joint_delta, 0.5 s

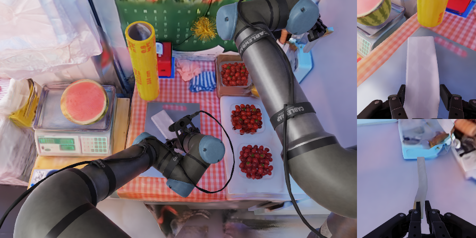R joints -75 -113 -66 -107 34 -62, 690 -485 556, 9 -82 -56, 99 0 15, 12. L joints -126 -113 -117 -29 122 -68, 456 -18 219, 47 33 -82, 57 -82 -1, 65. Camera 93 -6 1147, 43 -3 -90, 0 -100 3

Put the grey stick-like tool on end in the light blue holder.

R501494437538475526488 L501483496524499500460
